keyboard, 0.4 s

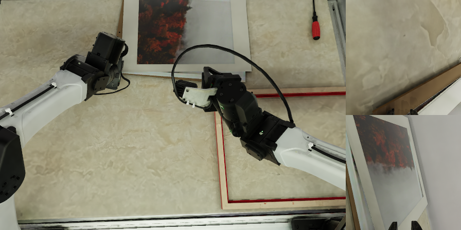R 86 620 269, -32 45 83, 22 -82 53, 15. L -179 736 344, -2 84 54, 23 -52 82, 15. Camera 758, 0 97 25, 100 0 0

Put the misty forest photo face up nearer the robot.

R> d58 f4 w18 k27 e13 j13 x1 L> d2 r1
